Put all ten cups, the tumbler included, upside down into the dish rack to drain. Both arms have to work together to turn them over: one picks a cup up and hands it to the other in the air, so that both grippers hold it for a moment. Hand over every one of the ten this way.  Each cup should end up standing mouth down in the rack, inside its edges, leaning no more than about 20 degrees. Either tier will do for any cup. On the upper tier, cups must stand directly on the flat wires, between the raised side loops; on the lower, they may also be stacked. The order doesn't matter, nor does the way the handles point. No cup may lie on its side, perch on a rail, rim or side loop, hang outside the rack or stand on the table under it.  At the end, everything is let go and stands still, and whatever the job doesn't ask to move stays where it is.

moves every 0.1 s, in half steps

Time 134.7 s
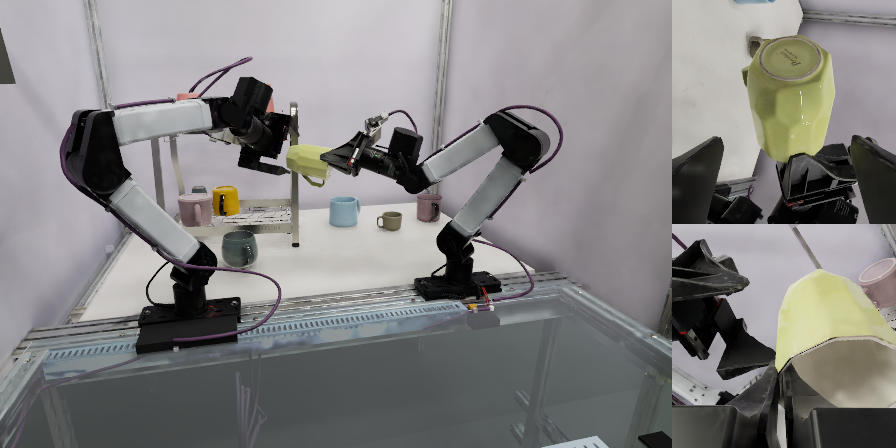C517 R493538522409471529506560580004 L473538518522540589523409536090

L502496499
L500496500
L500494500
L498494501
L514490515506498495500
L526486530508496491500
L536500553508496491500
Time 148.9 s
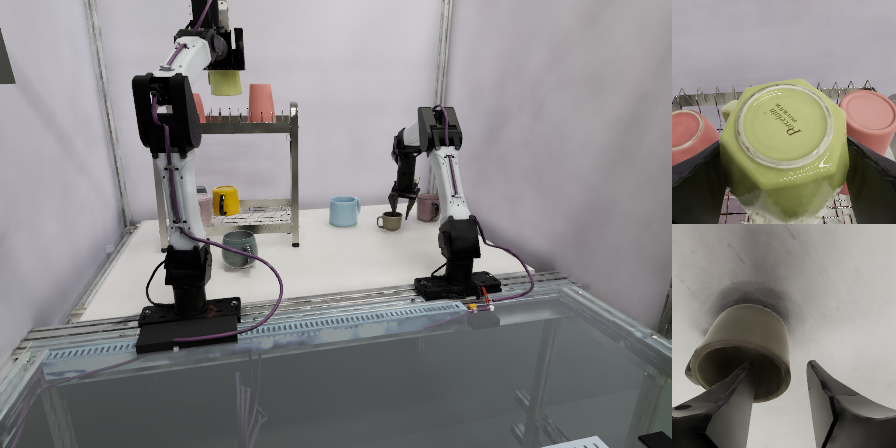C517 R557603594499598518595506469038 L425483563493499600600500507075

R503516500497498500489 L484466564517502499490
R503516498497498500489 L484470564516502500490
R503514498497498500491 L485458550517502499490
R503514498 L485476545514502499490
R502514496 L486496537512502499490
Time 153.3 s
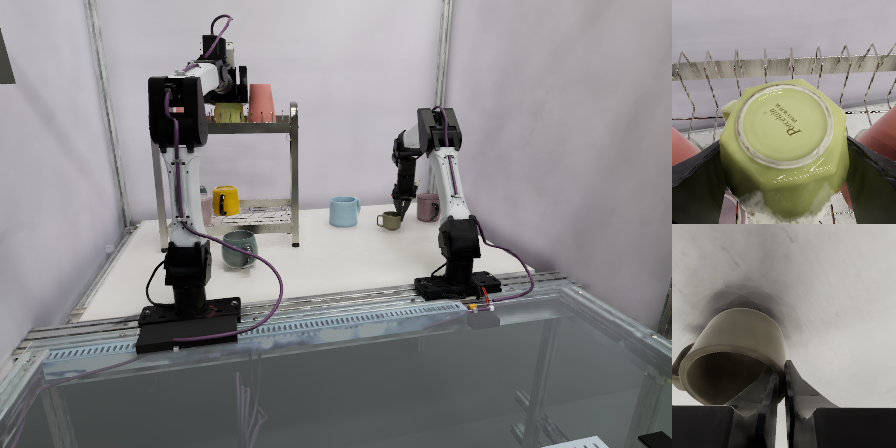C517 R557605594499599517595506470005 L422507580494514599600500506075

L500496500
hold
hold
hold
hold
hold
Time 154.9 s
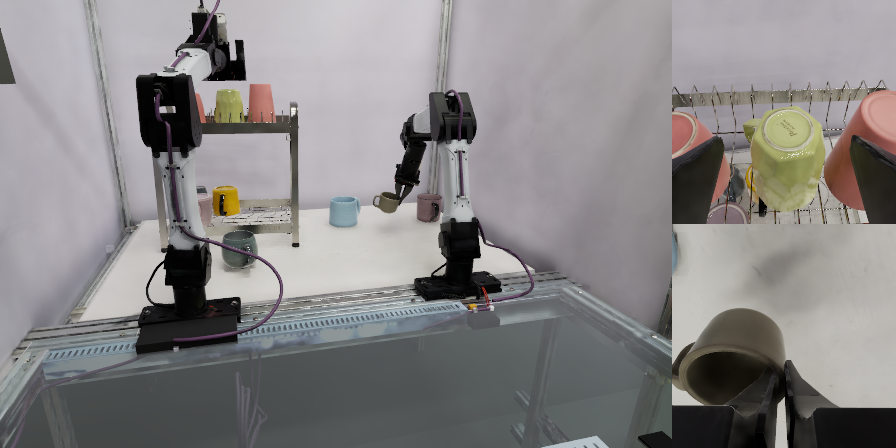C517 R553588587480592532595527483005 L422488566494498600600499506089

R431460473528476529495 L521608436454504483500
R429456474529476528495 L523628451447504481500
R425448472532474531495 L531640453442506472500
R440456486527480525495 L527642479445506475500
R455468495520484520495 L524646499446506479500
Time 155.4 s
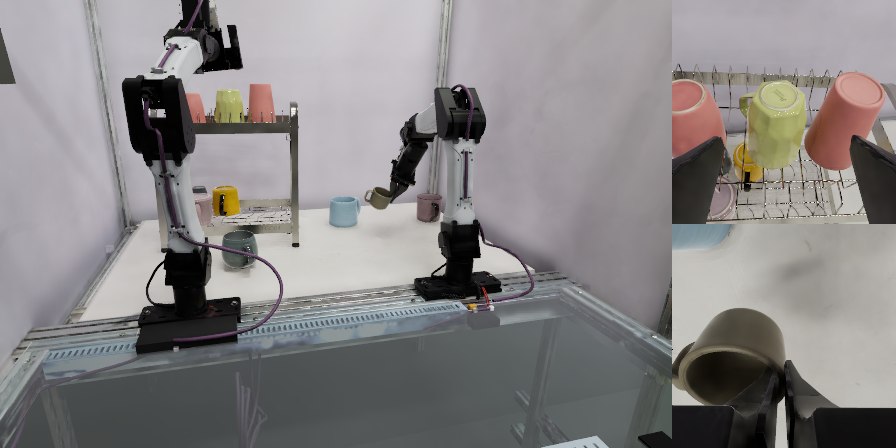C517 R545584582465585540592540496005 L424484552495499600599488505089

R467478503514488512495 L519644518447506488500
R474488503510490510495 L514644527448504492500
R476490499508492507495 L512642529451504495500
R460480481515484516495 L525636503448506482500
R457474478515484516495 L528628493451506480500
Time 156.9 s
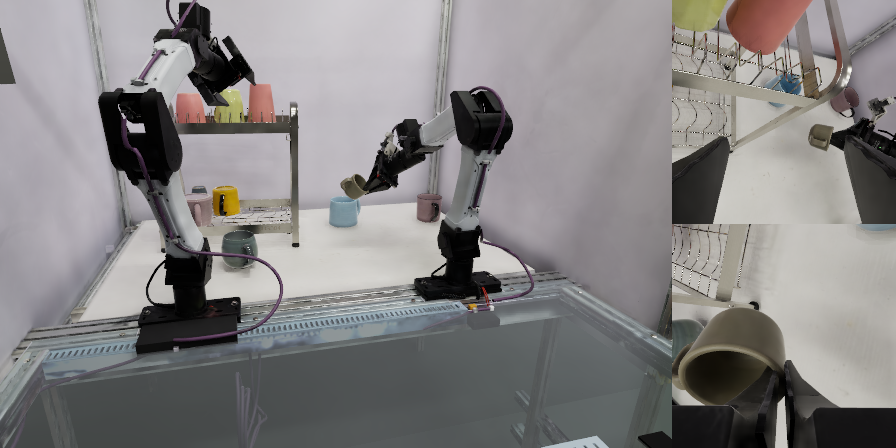C517 R522571563427549548568563539005 L442501529517523596580440500079

R421430458536476543495 L563588441464508447483
R422426459536476543495 L563588448466508448481
R425426460536476543495 L562588456468508446493
R425424460537476544495 L561588465471508447495
R428422457537476544495 L563580473474506447500
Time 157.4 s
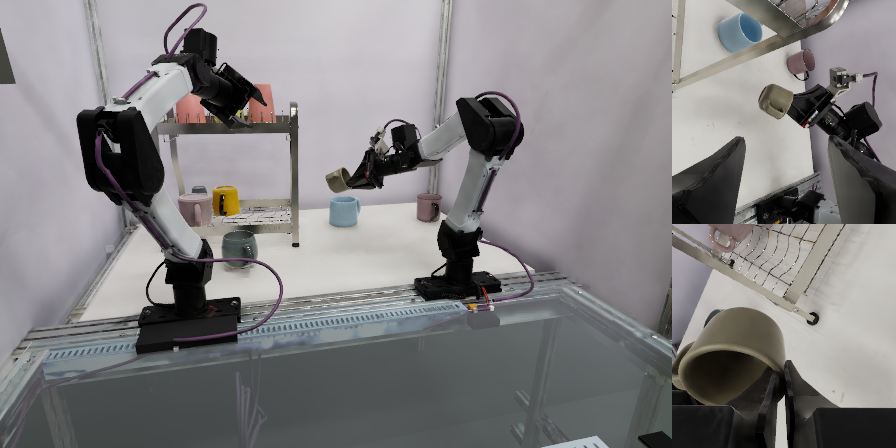C517 R508564553412524541546565560005 L454515519531528591558419506058

R428420457537476544495 L566580481476506447500
R431418457537478544495 L566580487479506448500
R451432473528484536495 L543560497483502462500
R455440475526486533495 L540558502484500464500
R457450478522488531495 L538550503487500464500
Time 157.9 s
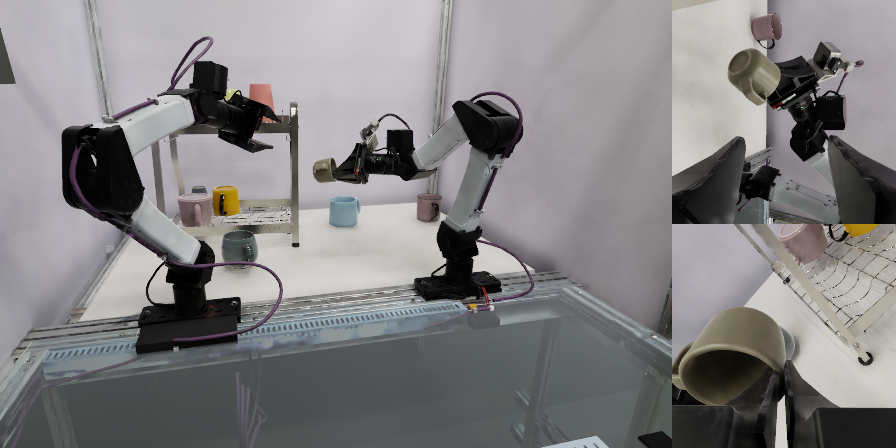C517 R498554545405499530524559577005 L465526515544525586534406510058

R459456476521488530495 L538558500487500467500
R461462477518490526495 L532562505483500472500
R472464484516494523495 L525546506489498476500
R475464487513496523495 L522540508490496480500
R479470489510496520495 L518542506490498485500
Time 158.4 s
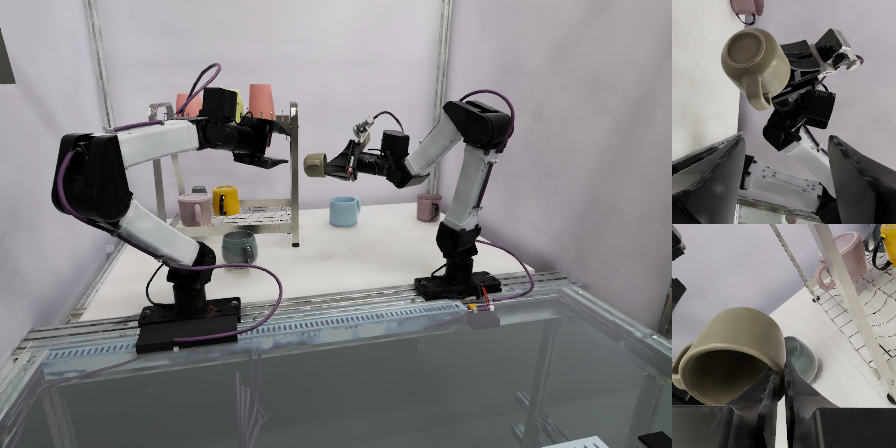C517 R491549539403485520509552585005 L472534514551521583517402514058

R482478494506498518495 L513538507491496489500
R486484498503500513495 L506536508491496492500
R487486500501500512495 L508536507491496495500
R487488500501500512495 L507538505491496495500
R486488498501500512495 L508542504489498496500
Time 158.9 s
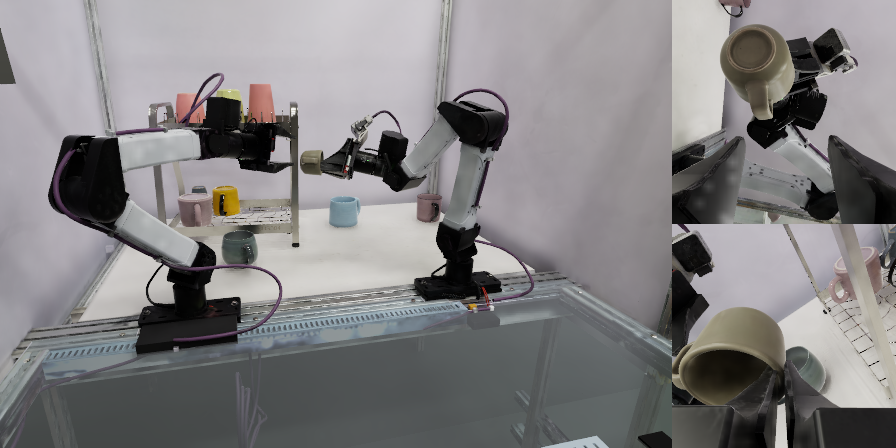C517 R489547537403479516504548588005 L475536515553517583509401514058

R486490498500500510495 L507544505489498499500
R490490503499502508495 L502538506490496500500
R493492508498504507495 L501534504490496503500
R496494511497504505495 L499534506491496505500
R496496511497504505495 L497536505489496506500
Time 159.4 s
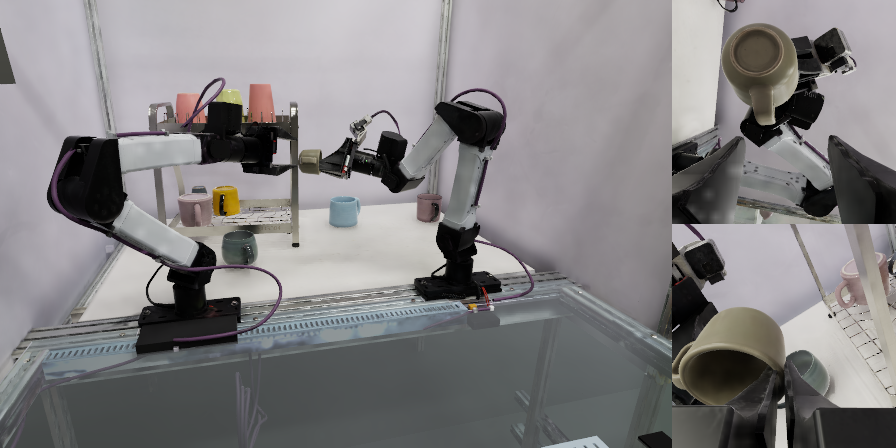C517 R488546536404477514501546589005 L476536514554515583505401514058

R496496511495504504495 L497536505491496507500
R496496511495504504495 L497538505489496509500
R497494510497504505495 L497536505491496507500
R498492507498504504495 L497528502492498506500
R499492506 L498524501492500506500
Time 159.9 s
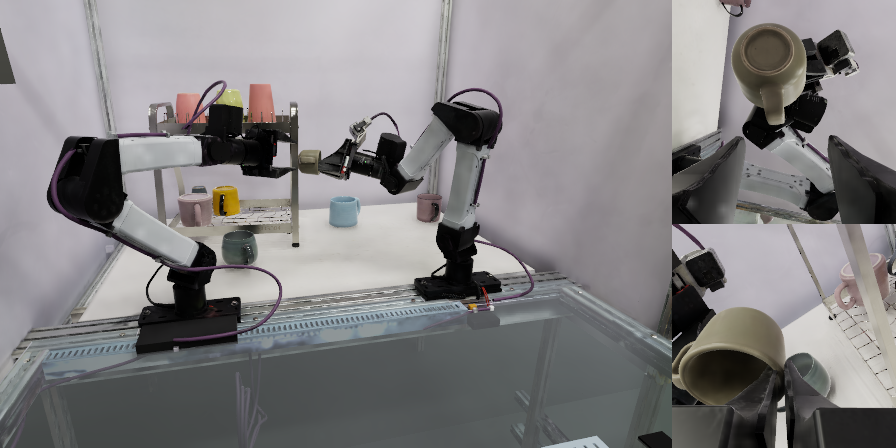C517 R487546537404476515502548587005 L475539515553517583506402516058

R500494503 L499516498494500505500
R500494503 L500510500
R500494500
R500494500
R500494500 L500494500
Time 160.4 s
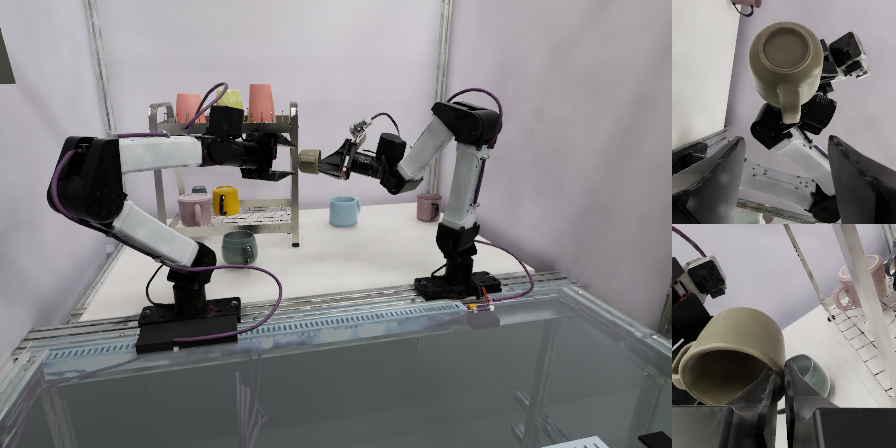C517 R487546537404475516502549587005 L475541515552520583507402519058

R500494500 L500492500
L500492500
L500492500
L500492500
L500492500
L500492500
L500492500
L500492500
L500492500
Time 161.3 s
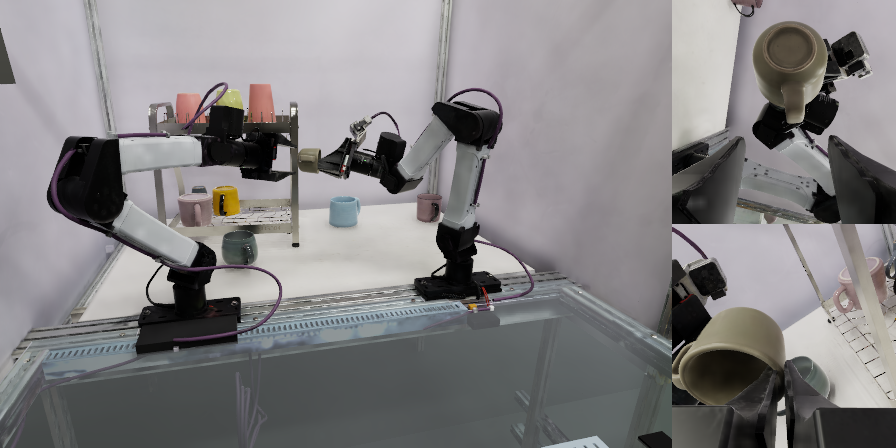C517 R487546537404475516502548587005 L475541515552520583508402519058

L500492500
L500492500
L500496500
hold
hold
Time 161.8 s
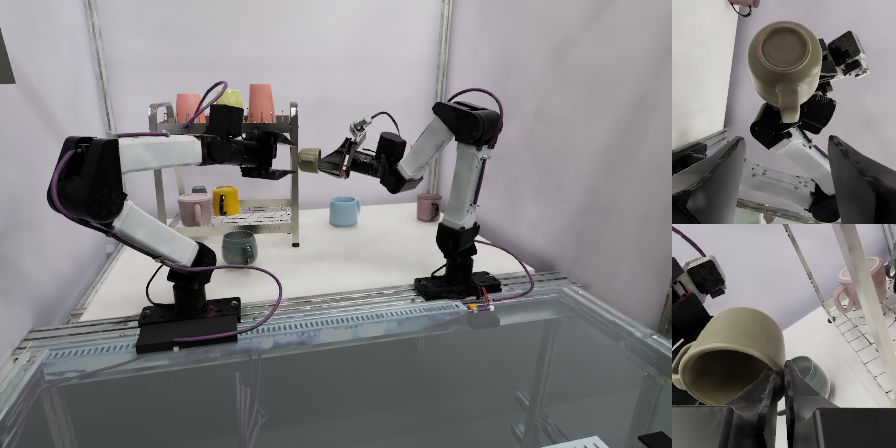C517 R487546537404475516502549587005 L475540515552520583508402518058

hold
L508492507498498497500
L514486512495498494500
L532482521491500492500
L539486528490500490500
L535494526490500490500
L527502525494498492500
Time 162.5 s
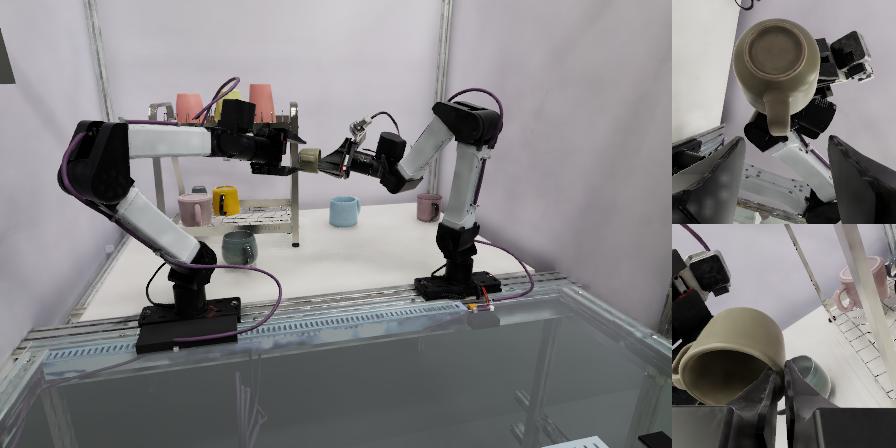C517 R487546537404475516502548587005 L481540518553525581508403524058

L519500524497498492500
L514492522501498492500
L515490519502498493500
L511492514502498493500
L510494513501498494500
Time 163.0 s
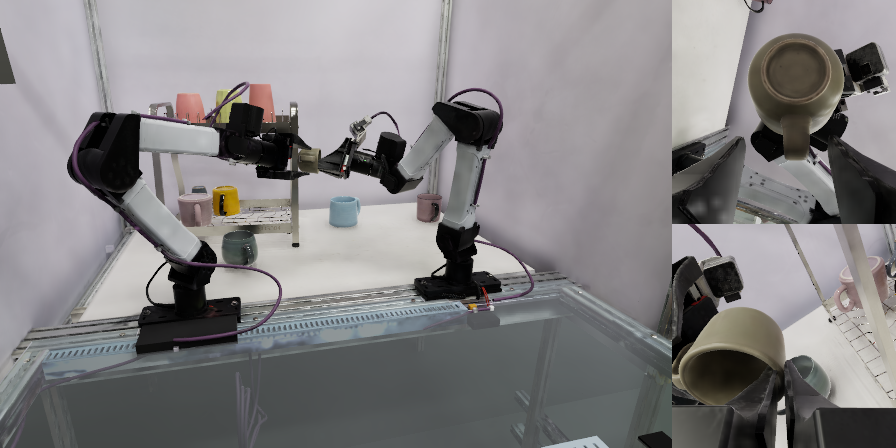C517 R487546537404475516502548587005 L483543521553527580509404527058

L509494511501498494500
L507496509
L505496506
L504490505501500494485
L502492503501500494485
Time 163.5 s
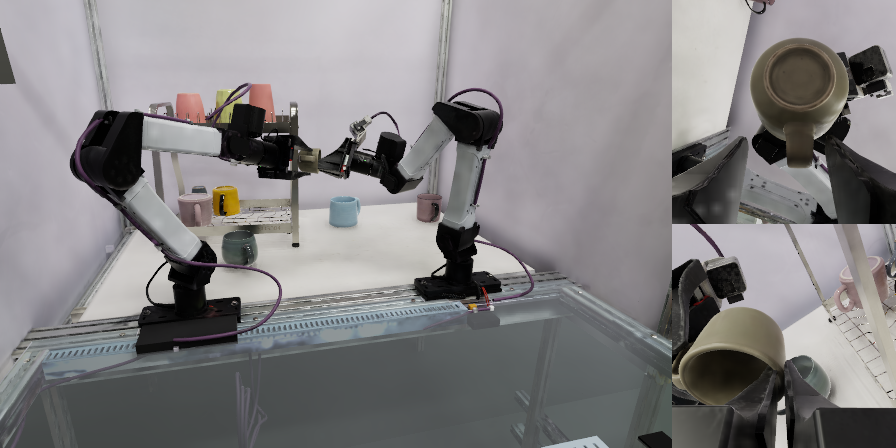C517 R487546537404475516502548587005 L484544522553528580509404527049

L502492503501500494489
L502492503501498494500
L502492503501498494500
L502492503501498494500
L500492500501500494486
L499492498501500494486
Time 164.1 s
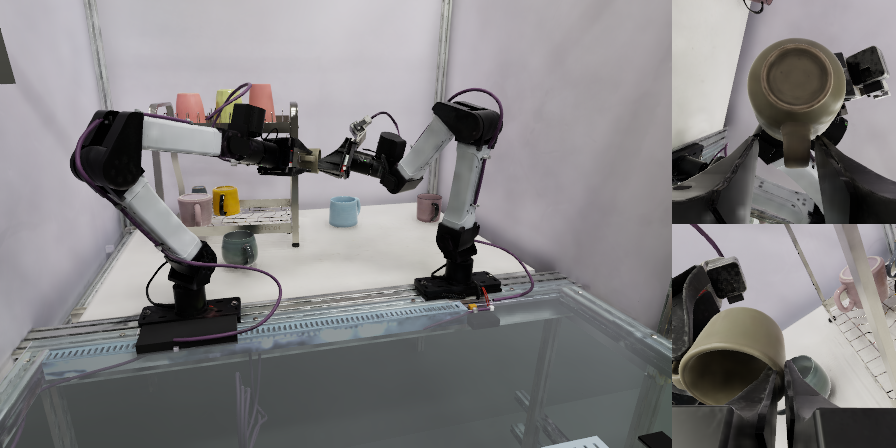C517 R487546537404475516502548587005 L484544522553527580508404528035

L499494496500500497460
L498496497500500497469
L498498497500500500480
L498504497498500501485
L498504497500500500485
L498504497500500500485
L498504497
L498504497
L498504497
L498504497
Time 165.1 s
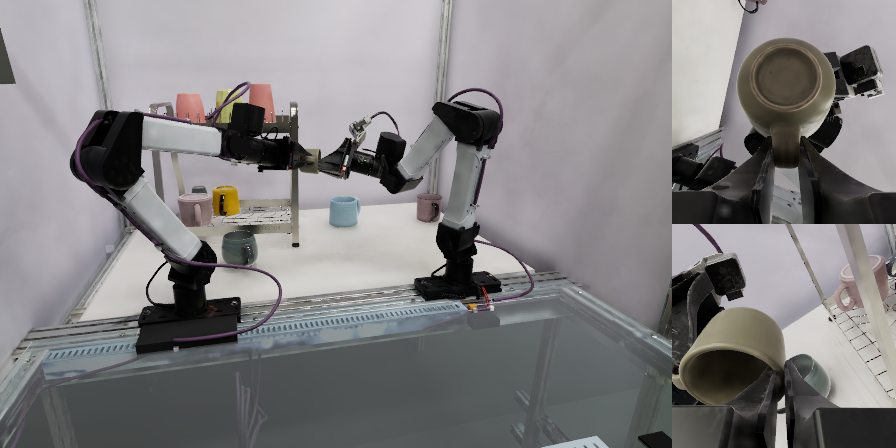C517 R487546537404476515501548588005 L484542522553526581506404527015

L499504496
L499504496
L500506497
L498506501
L498506501
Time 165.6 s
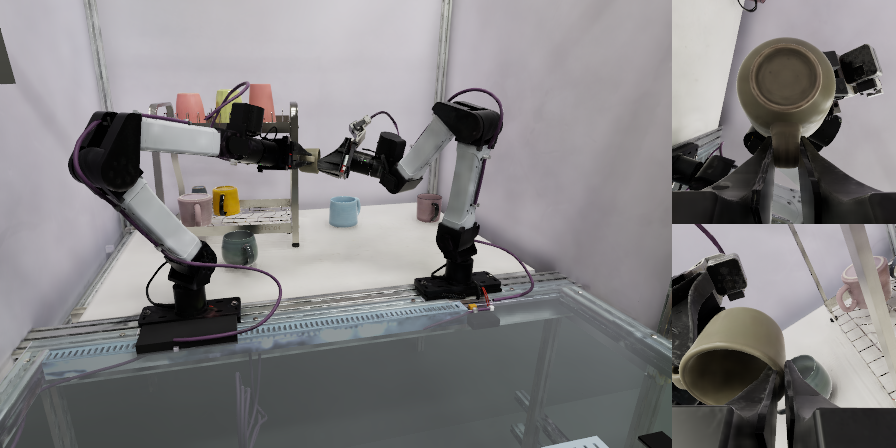C517 R487545536404475514501548588005 L484542522553525581506404526015

L498506501
L500506500
L501506502
L501506502
L501506502
L501506502
L501506502
L501506502
L500506500
L498506501
L500506500
L500504500
L500504500
L500504500
L500504500
L500504500
R498512497498498497495 L504488502503502498490
R494522492495496494495 L508470501508504494490
R491534489493494491523 L514454502513504490490
R490544485492492486523 L517438502517506486490
R505544486492492486521 L510438503517506486490
R516546482493490485500 L503432500519506485490
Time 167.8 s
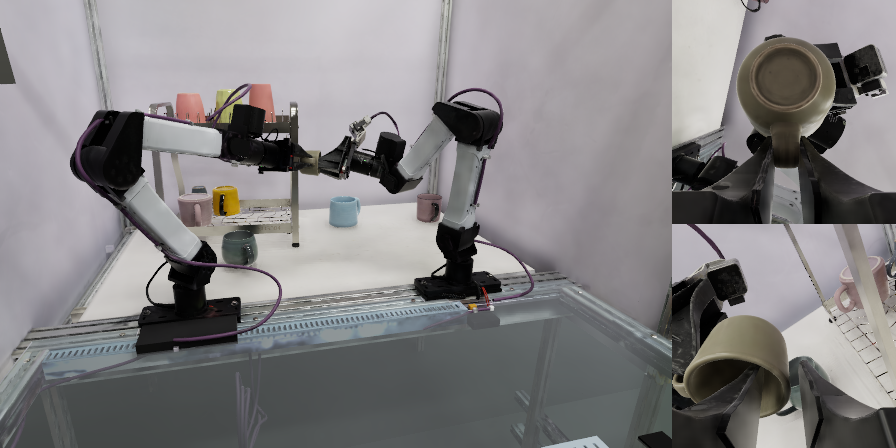C517 R487546537404475516502549587027 L485543522554526580507404527015

R546546481493490485500 L488430501522506486490
R572546479495490484500 L477430500520506487490
R566542477496488485500 L476430501521504488490
R563546483494488479500 L476436499525504496490
R558556493492486473500 L479446496525506503490
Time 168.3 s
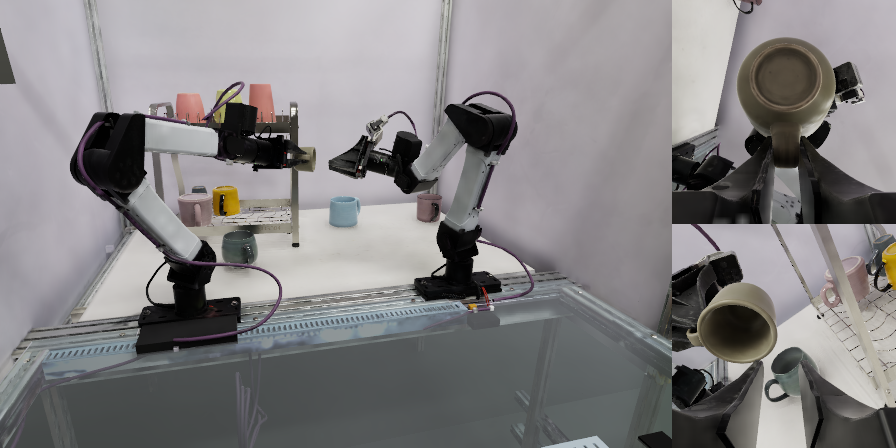C517 R499546539405477520507549587027 L480541523554524580505403526015

R553564496489486470500 L480452498524506504490
R553572512487490464500 L478460502524504514490
R546578517487490457500 L481464502527506522490
R542576521487490457500 L484464502528506526490
R545568531489492457500 L482460506531504529490
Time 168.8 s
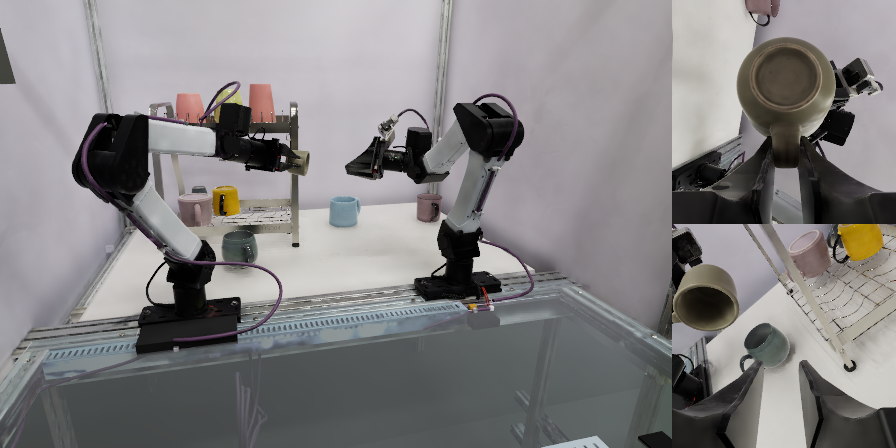C517 R511550548404492528520551584027 L476544524552528581517404522015

R546570530488492456500 L482456509533504532490
R543570522488492459500 L484450512533504530490
R545572525486492460500 L481446518536502530490
R548578526484492460500 L479448522536500533490
R544578524482490464500 L479450522535498531490
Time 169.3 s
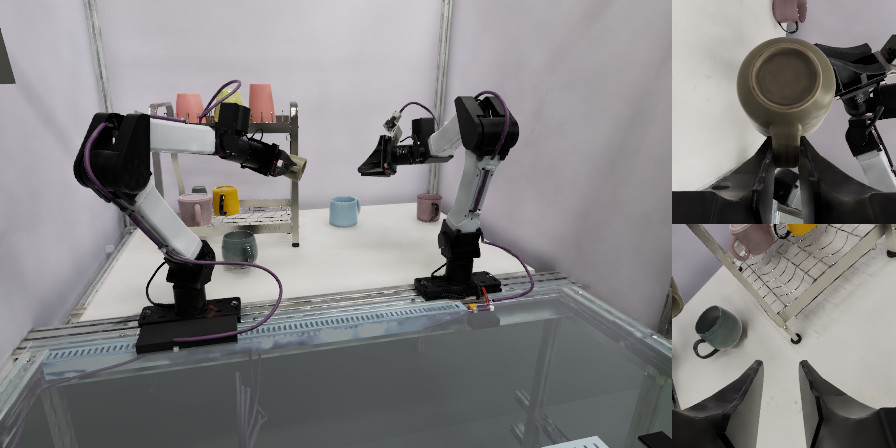C517 R521555561408513536538547580027 L473548525549532581536408515015

R547574524482492464500 L477452523534498534490
R549568523483492465500 L473454524536498536490
R546560520485492468500 L473454524533498532490
R549558527485496468505 L471456525533496535490
R549560527484496467505 L473456527533496535490
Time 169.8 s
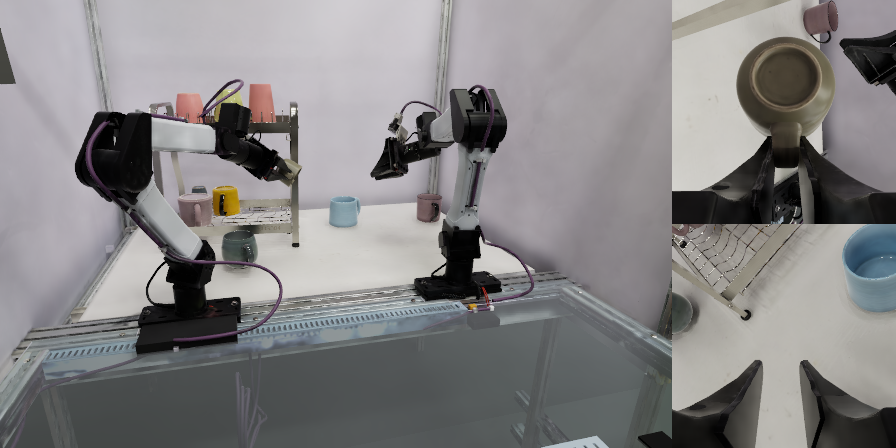C517 R531561572415533541552541574029 L469552526542536583556417508015

R544556524485496471500 L474454525532496534490
R548554529485496471506 L474456525533498535490
R549554527485498471506 L474456525531498537490
R545548525485498474505 L477456526532498534490
R546548530486498473500 L475460527530498535490
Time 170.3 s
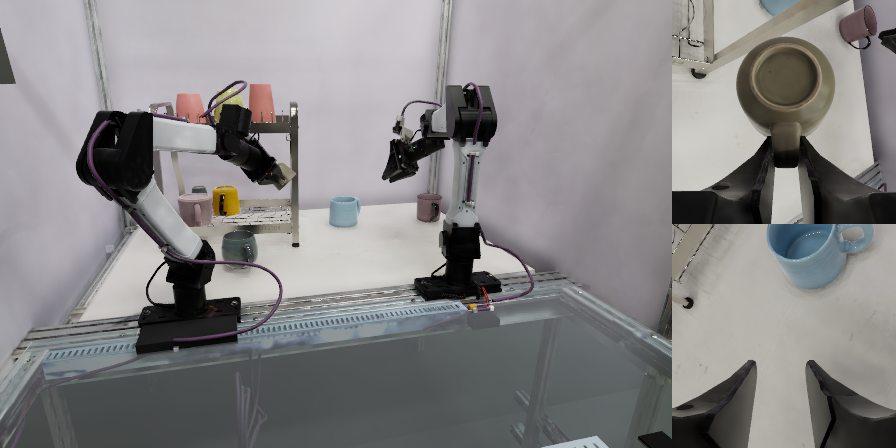C517 R542566584427550547566533568037 L464555528533539586573431503015

R547550531483498472500 L474464525531498537490
R543546529485498474500 L474464525530500535490
R545548531485500474500 L474468525528500536490
R546550530482500474500 L474474525530500538490
R542546528484498477500 L477476526527500535490
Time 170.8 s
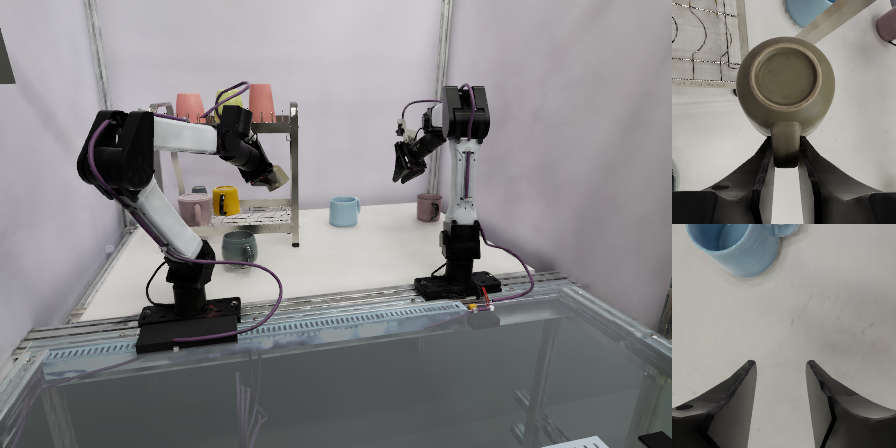C517 R553570595442563551577521561037 L459557530525540588586449498015

R546548533483500475500 L475480527528498536490
R547552531482500474500 L477476529528500536490
R542548531481500476500 L479472529532500534490
R544548534481500476500 L481470528530500535490
R546552530481500476500 L481470528533500535490
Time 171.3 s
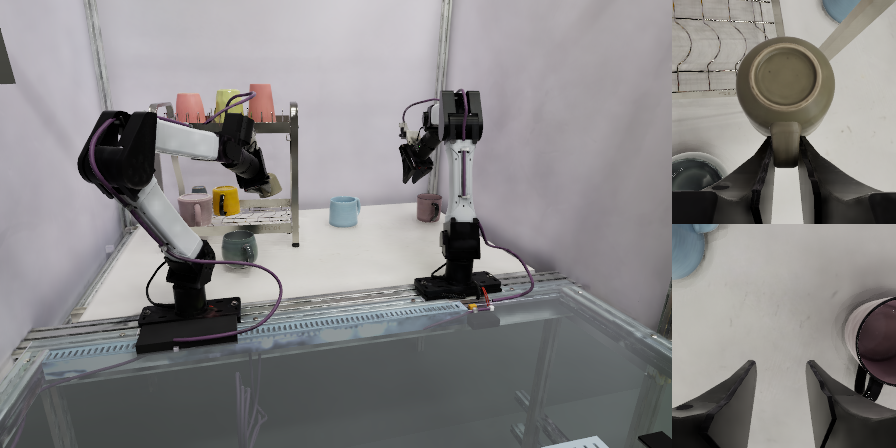C517 R564574607459574554585509552037 L454563531517541590595470495015

R542550528480500478500 L482466529532500534490
R537550522481500479500 L482466529531500529490
R528548513481498482500 L485460530530500525490
R519544505482494486500 L489458529529500521490
R514540502483492491500 L493456526526500517490
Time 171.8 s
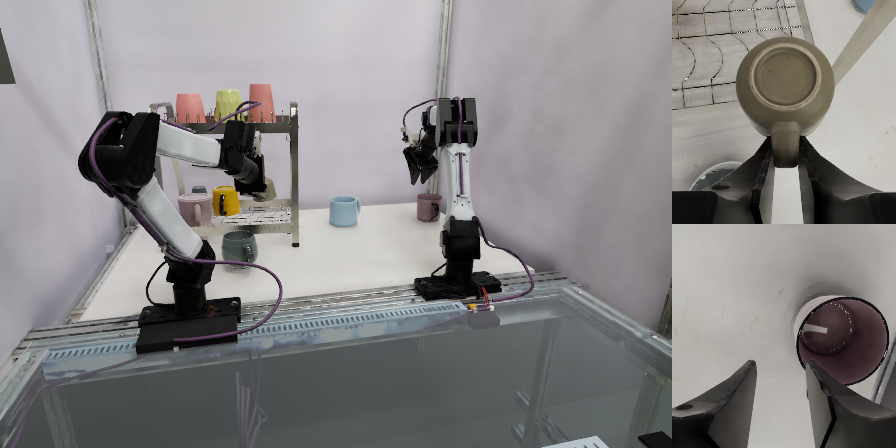C517 R572577616474580554589498545037 L450566533511539591599489493015

R509540495482492494500 L496454524525500513490
R504540492482490496500 L497454522525502509490
R500540490483490498500 L499454521523500507490
R498538491484490500500 L499456521522500506490
R497538490484490500500 L499454521522500506490
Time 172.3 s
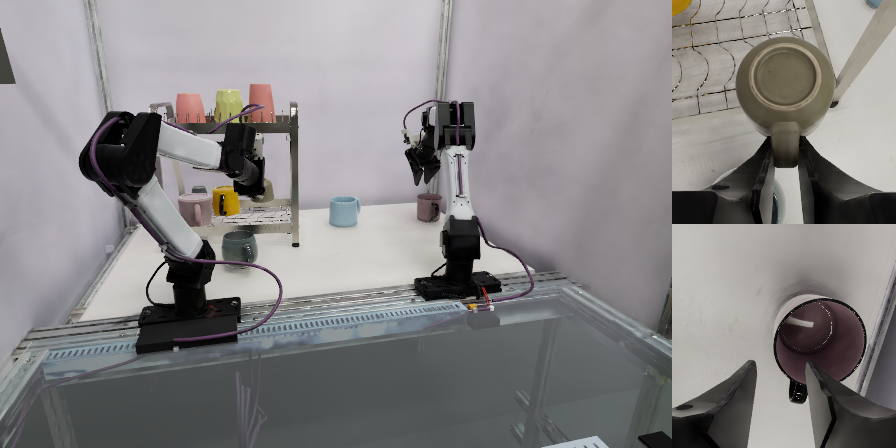C517 R576578619481582554590493543037 L449567533509538592600497491015

R498536491484490500500 L499456521522500506490
R494536489486488501500 L500456520522500503490
R489536486484486502500 L503454520521500501490
R485536481484486505500 L503452520522500498490
R484534480485486507500 L505450519520498497490
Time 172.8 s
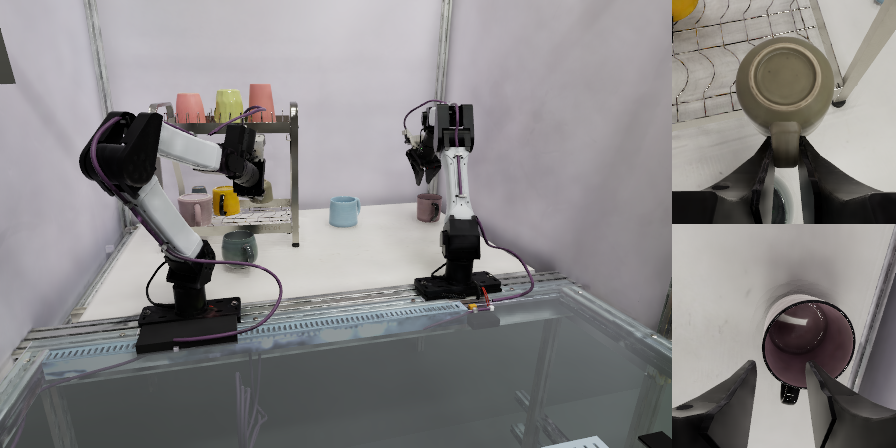C517 R578578621484583553591491541037 L448567534508537593600501491015

R483534478487486505500 L505450519521498494490
R483534478487486505500 L505454516519498495490
R482532481488486507500 L505460513516500495490
R484530482488488507500 L505468509512500496490
R486524488491492507500 L503476508508500497490
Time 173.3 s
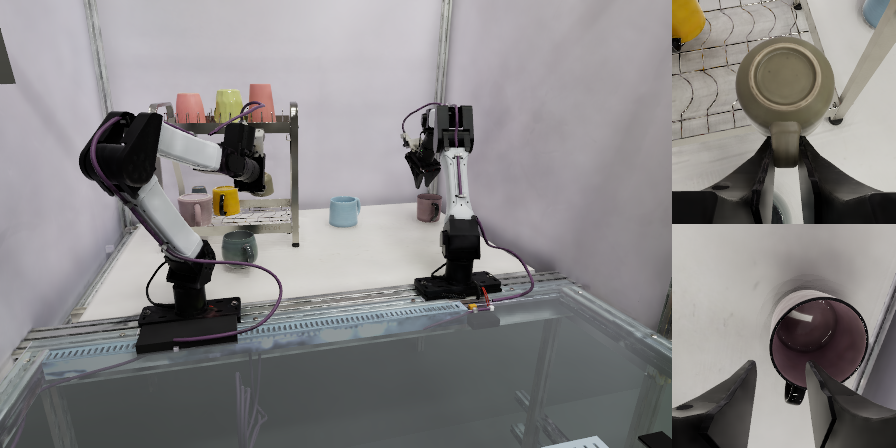C517 R576582619480585548588495546037 L449563536508530595600500491015

R491512492495496504500 L502484503
R495502497 L501488502
R498494501 L501490502
R500490503 L501490502
R499486506 L501492502
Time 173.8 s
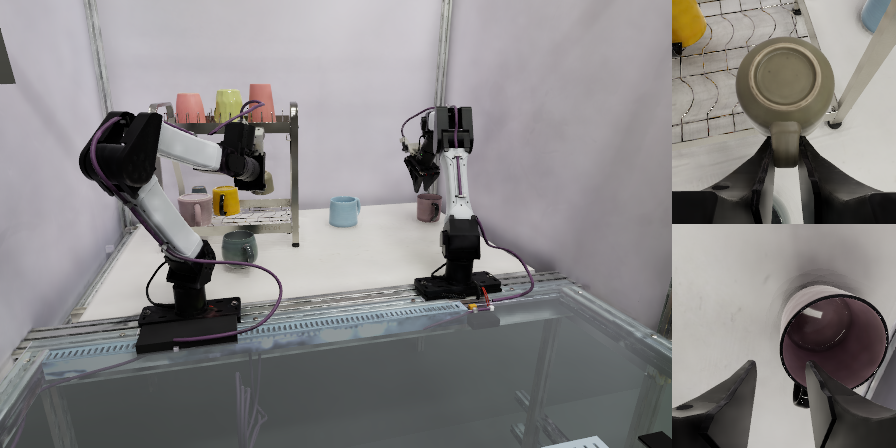C517 R575584617478586545588498548037 L449562536508529595600500492015

R502486506 L500494500
R501486504
R501486504
R501486504
R501488504
